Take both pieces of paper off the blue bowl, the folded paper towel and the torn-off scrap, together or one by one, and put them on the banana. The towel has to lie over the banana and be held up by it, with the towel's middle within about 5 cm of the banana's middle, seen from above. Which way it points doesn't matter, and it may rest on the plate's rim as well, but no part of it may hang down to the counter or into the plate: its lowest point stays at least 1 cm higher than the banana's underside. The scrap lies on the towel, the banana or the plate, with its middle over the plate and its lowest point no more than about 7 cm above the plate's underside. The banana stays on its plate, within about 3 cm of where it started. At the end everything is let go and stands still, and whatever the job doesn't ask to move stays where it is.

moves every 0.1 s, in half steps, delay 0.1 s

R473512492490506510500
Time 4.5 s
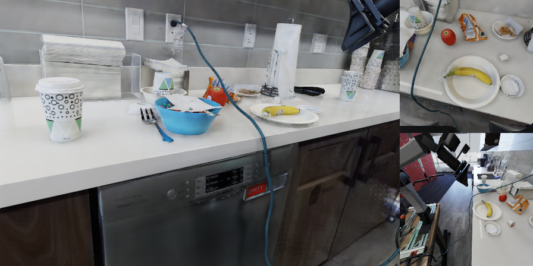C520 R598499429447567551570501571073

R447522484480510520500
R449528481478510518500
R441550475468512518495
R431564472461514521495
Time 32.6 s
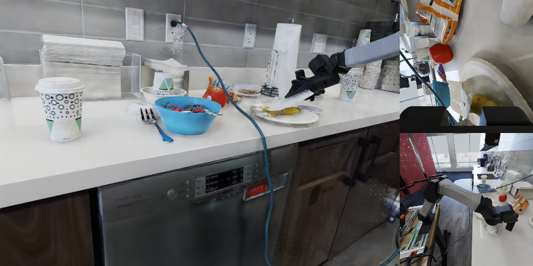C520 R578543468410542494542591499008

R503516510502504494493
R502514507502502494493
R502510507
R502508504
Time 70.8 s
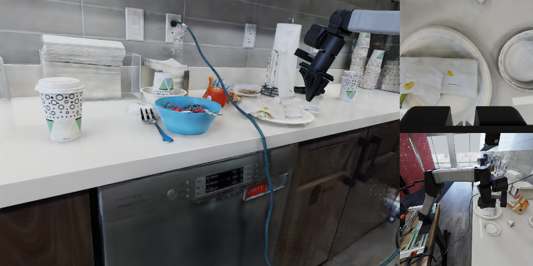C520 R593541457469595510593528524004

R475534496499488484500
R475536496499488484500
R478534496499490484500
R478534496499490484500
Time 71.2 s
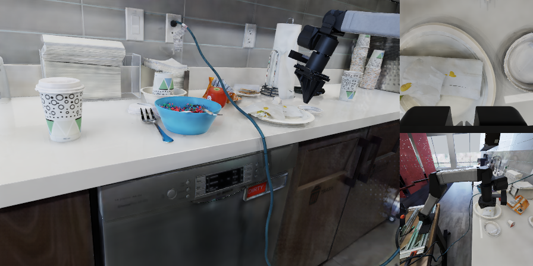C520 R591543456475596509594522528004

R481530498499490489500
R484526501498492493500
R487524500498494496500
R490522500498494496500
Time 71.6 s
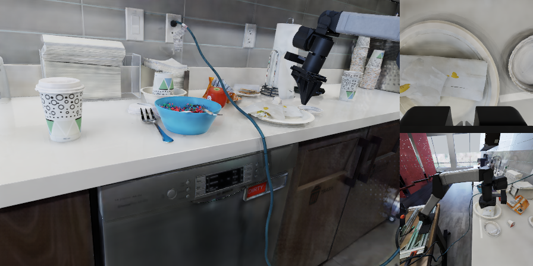C520 R589544456478597510594518529004

R488524499496494495500
R488524499496494495500
R490522497497494498500
R494514495
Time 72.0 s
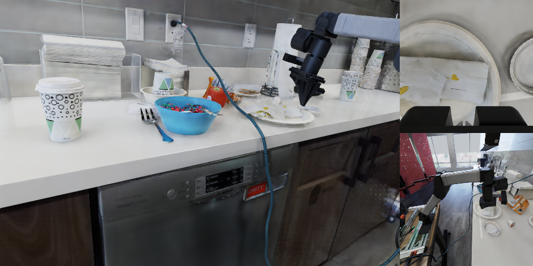C520 R589545456480597509594517530004

R497504498
hold
hold
hold
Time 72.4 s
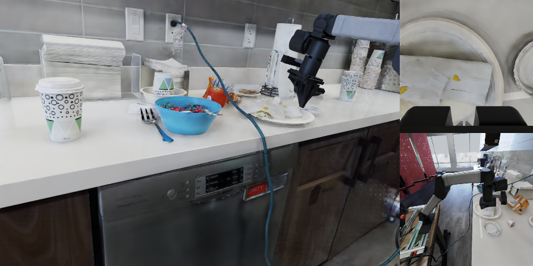C520 R588546456480598508593517532004

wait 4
R501504498
hold
hold
hold
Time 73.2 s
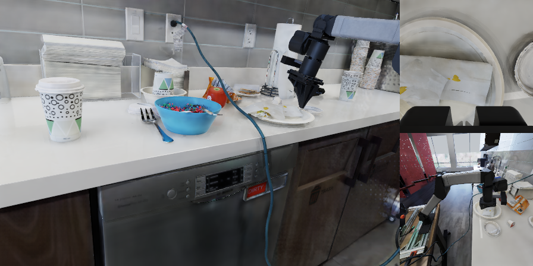C520 R588547455480598508593517532004

hold
R500504500
R499510502
R500510500
R500508500
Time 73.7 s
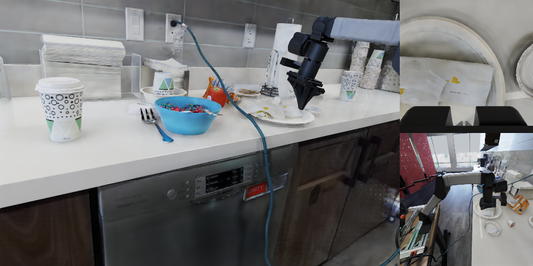C520 R588549456480598508593516532004

R501508498
R500500500
R501496498
R499494502
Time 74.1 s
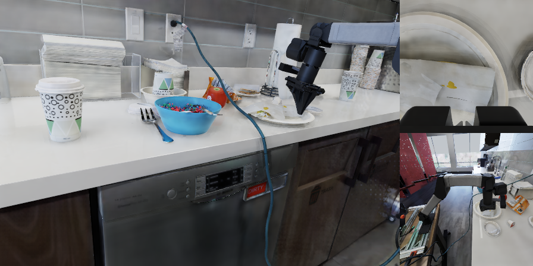C520 R588552456481598507594516531004

R500494500
R500492500
R500492500
R500490500
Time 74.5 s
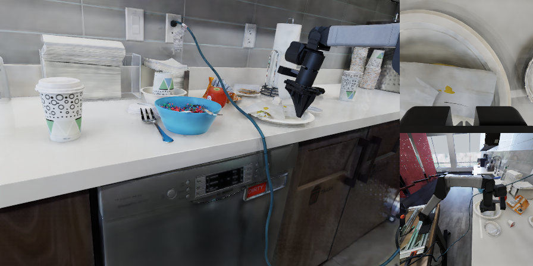C520 R588555456481598506594516531004

R501486498
R500484500505500504500
R500486500
R500500500500500500500
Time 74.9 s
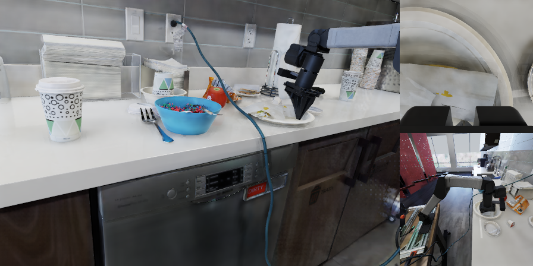C520 R588557456481598506594516531004

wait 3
R500494500
R500490500
R499490502
R499490504
R496492512
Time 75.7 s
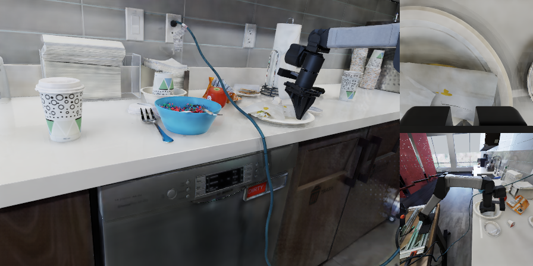C520 R588557455482598506594516531004

R494490521
R493490525
R495490526
R495486529
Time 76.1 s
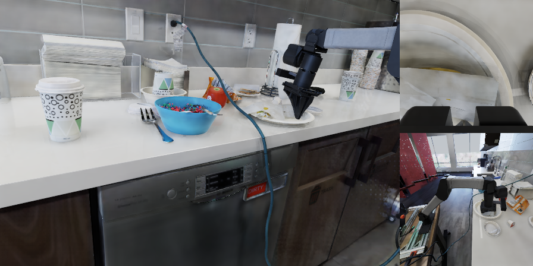C520 R587557457482598505594515532004

R497482530
R498480532
R498480532505502504500
R501482531508502506500
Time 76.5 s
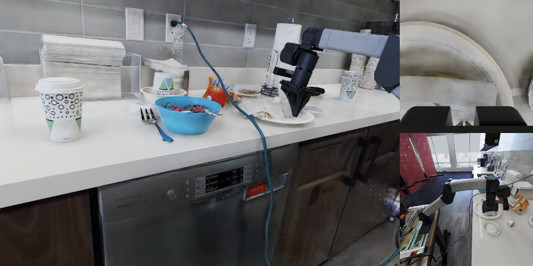C520 R586555459483598504593515532004

R506484525506502505500
R509486517505502504500
R510490513
R509490512
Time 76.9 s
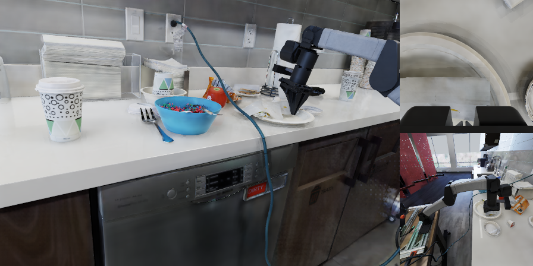C520 R585555461481598507593516533004

R509490512
R509490512
R507492511
R505496506
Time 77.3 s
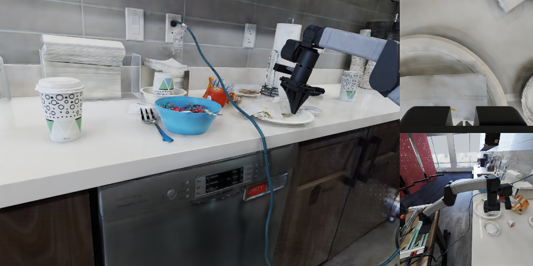C520 R586554462481598508593516533004

hold
hold
hold
hold
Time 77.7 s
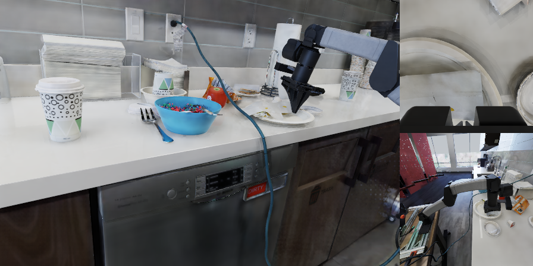C520 R586553463480598508593516532004

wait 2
R501496488
R502492478
R507468465504496501505
R508428461514492505505
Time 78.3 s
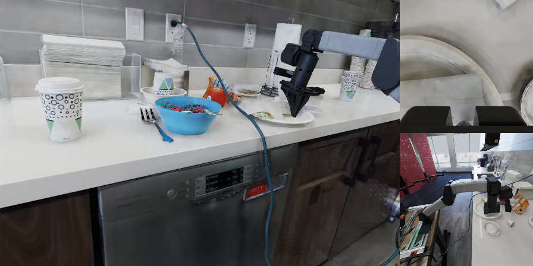C520 R587557462482598506594516532004

R506406456522486507514
R504390455529482508512
R513390437532478507527
R523400424534478506519
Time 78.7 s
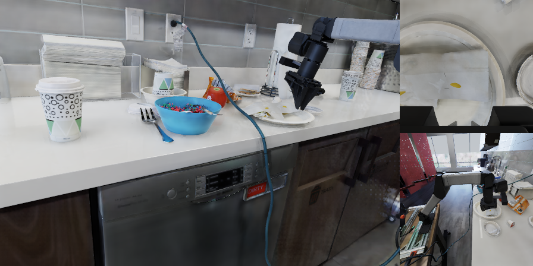C520 R588547456477597512591516539024

R533412415533478503531
R536418411533478503518
R528442441523486500511
R519466469516492499500
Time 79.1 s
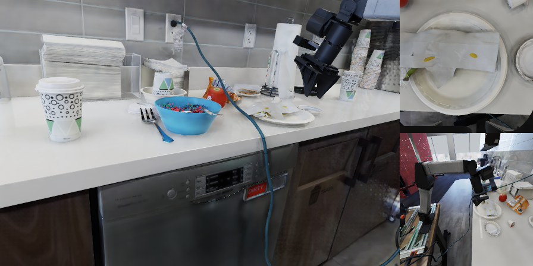C520 R591534444471593523585514551062

R513488490508498496500
R512500491505500496500
R511496493505500496500
R510496490
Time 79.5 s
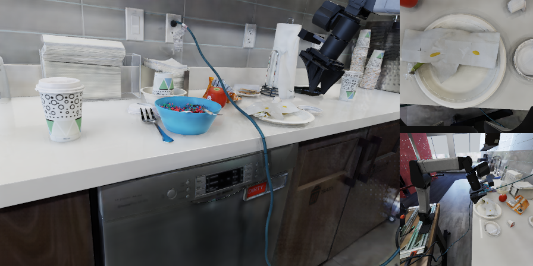C520 R592532442471592525584512553059

R506490492
R505488494
R502488497
R501492498
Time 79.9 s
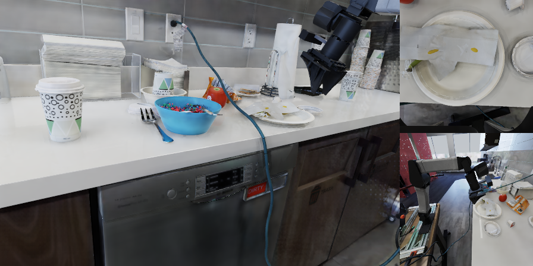C520 R593531441472592527584510553059

hold
hold
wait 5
R504504521492502514500
R509508540485504526500
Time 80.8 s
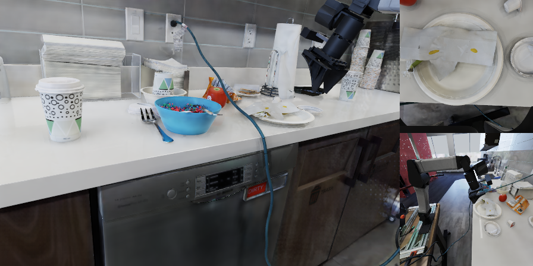C520 R593530441471592528584510554059

R514510554477504536495
R517516556472504539495
R505522552468500541493
R498524552467498545500
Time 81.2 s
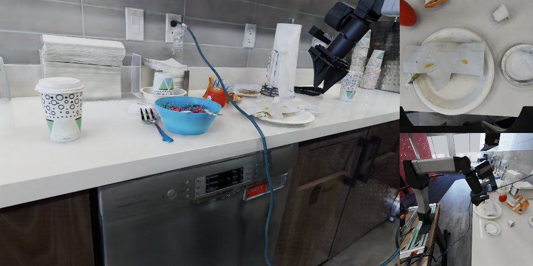C520 R597530450458587524584527548051

R495518555469498547500
R496504560474500550500
R495496562475500552493
R497496563475500552493
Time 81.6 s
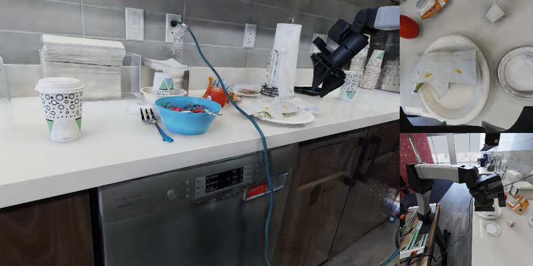C520 R599534459442580513577550539048

R495500562475500552500
R495506562475500552500
R482518559476502547500
R471528556477502543500
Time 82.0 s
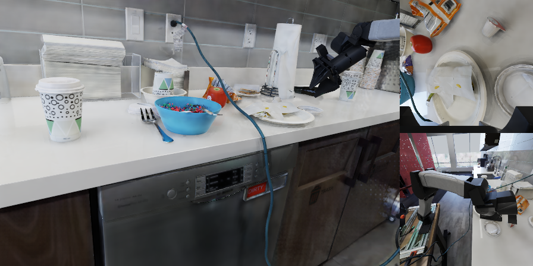C520 R600536469425566507564570532043

R473520535479502530500
R474520528479502527500
R475516532483504525500
R477520533484504523500
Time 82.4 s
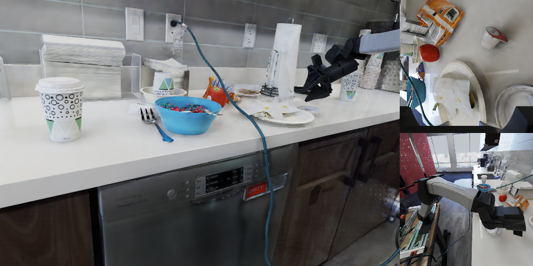C520 R596540475416555504554580527043

R484522523481504518500
R483520515483504512500
R483516509485502509500
R484516505487502507500
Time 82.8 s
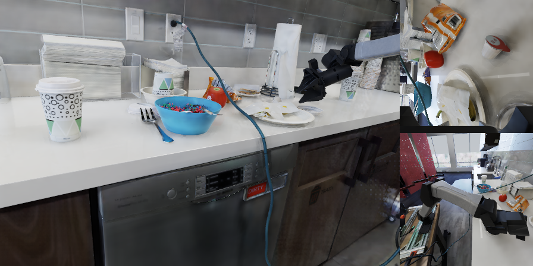C520 R593542478413549504548584524043

R485520503486502505500
R483524499486500505500
R482528494485500503500
R481530492486500502500
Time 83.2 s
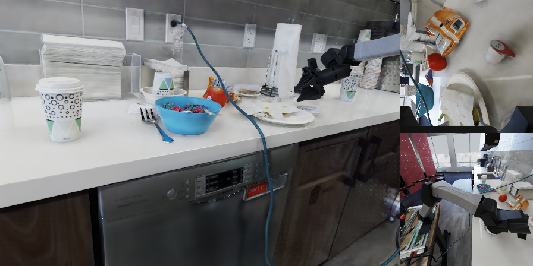C520 R591541479412547505547585525043

R483532489484500501500
R488526493486502502500
R494524498487502500500
R500520497487502500500
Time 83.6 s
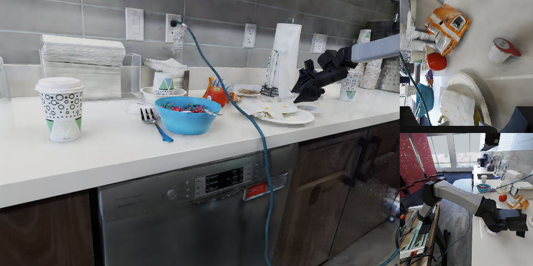C520 R588543478412547504546585524043

R500516500489502501500
R500516500489502501500
R501516498489502501500
R501516498490500500500
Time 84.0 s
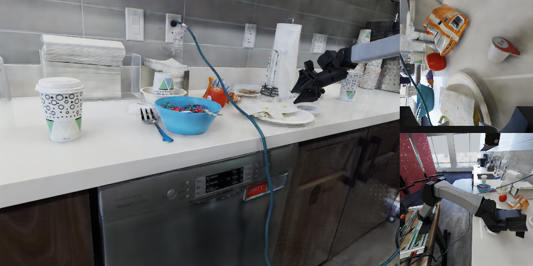C520 R588543478412547504546586523043

R501516498492500501500
R502512501
R500504503
hold
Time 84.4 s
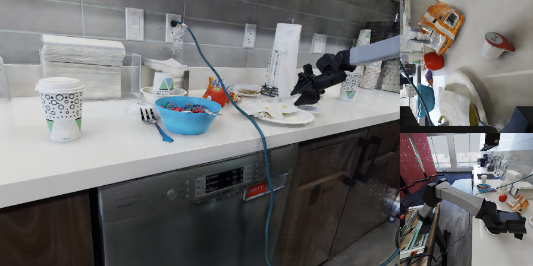C520 R588546477412547502546587519043

R500496503
R500498503
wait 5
R494498501
R488498499
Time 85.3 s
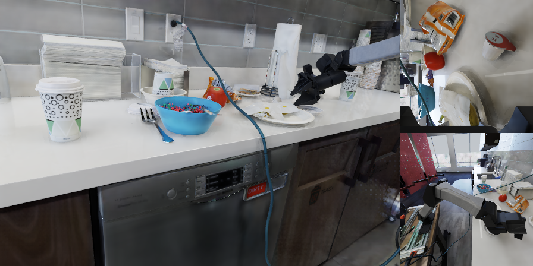C520 R588545478411546502546587519043

R484500498
R479502494
R476502489
R475504486
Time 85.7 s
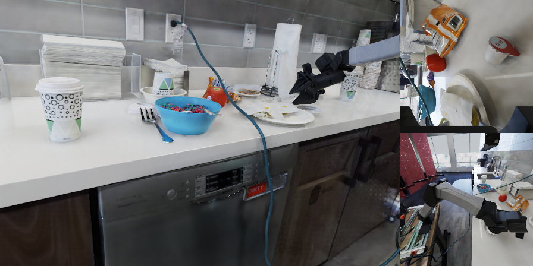C520 R586545478411545503545587520043

R483506489
R486508489496502495500
R485510491496502495500
R487510490496502495500
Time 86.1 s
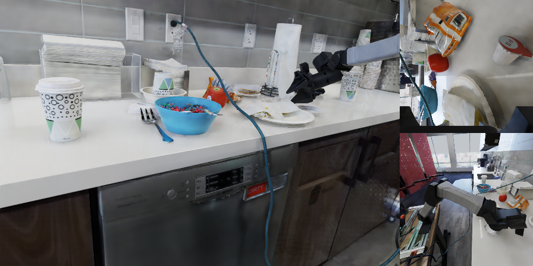C520 R584544478410544502544588520043

R484512488496502495500
R483512489496502495500
R486512489496502495500
R490510490498502493500
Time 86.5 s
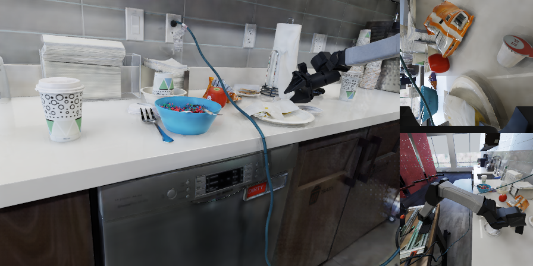C520 R581544477410544502544588520043

R495510491498502493500
R499510492499502494500
R499510492
R499510492
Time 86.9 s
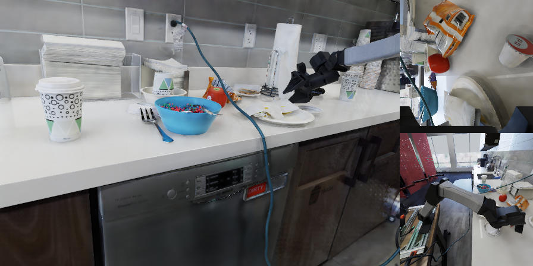C520 R581545477411545502544588519043

R498500493
R498494496
R500490497
R500488500
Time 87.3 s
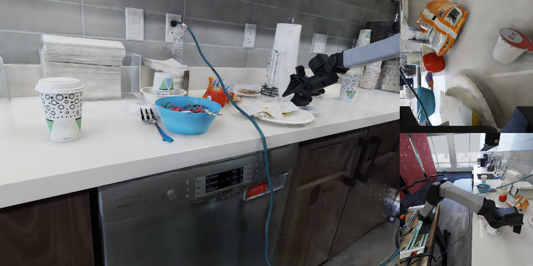C520 R580547476412547502546587518043

R502486501
R500486500
R500486500
R500486500
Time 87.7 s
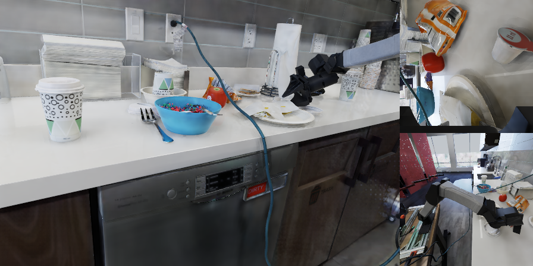C520 R580548476412547502547587518043

R500488500
R500490500
R500494500
hold
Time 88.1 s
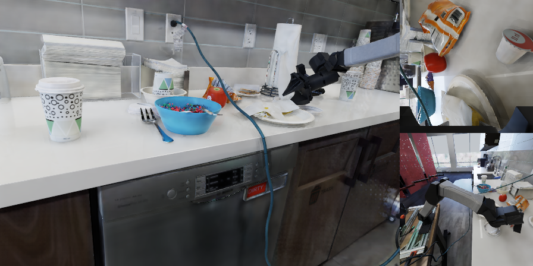C520 R580546476412547502546587519043

hold
hold
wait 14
R500500500500500500460
R500500500500500500460
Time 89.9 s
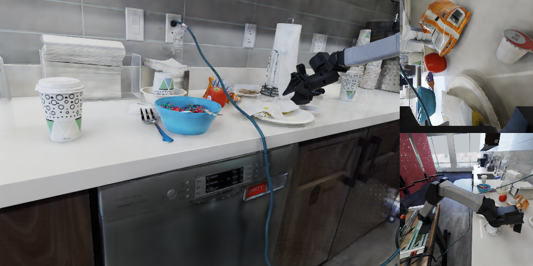C520 R580546476412547502546587519036

R500500500500500500471
R500500500500500500491
R500500500500500500492
R500500500500500500492
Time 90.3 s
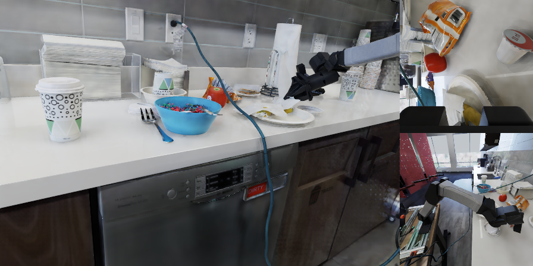C520 R580546476412547502546587519009

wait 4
R505496504
R511490506
R514490511
R515490517
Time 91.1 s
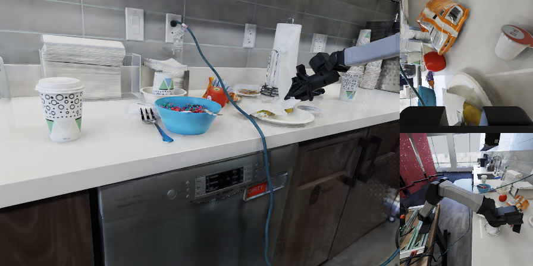C520 R581546475412548501547587517009

R515494517
R521502519
R522508520
R520510520
